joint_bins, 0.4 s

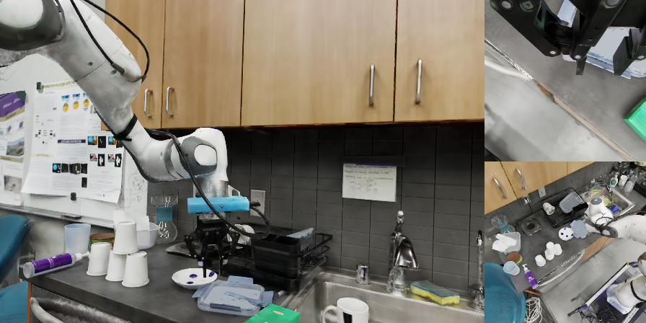R joints -7 -1 -11 -130 -10 126 -45, 469 -176 121, -10 -12 -99, 56 -83 5, 35. Camera -173 -529 381, 91 41 1, 41 -91 3

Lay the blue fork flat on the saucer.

123 158 129 153 148 139 57 99
